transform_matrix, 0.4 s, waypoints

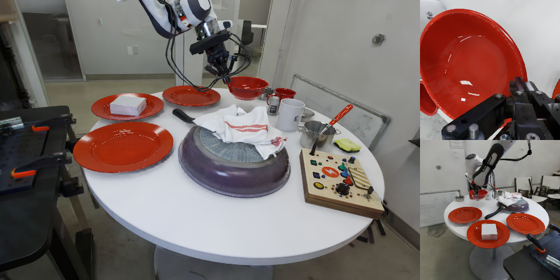R 750 126 121, 37 -27 -89, -70 55 -45, 4. Camera 315 -607 365, 39 76 -52, 90 -42 7
matrix: -0.614 -0.700 0.366 0.750 -0.789 0.553 -0.267 0.126 -0.015 -0.453 -0.891 0.121; gripper: 0.004

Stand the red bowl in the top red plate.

matrix: -0.614 -0.714 0.337 0.730 -0.789 0.557 -0.259 0.126 -0.003 -0.425 -0.905 0.140; gripper: 0.000
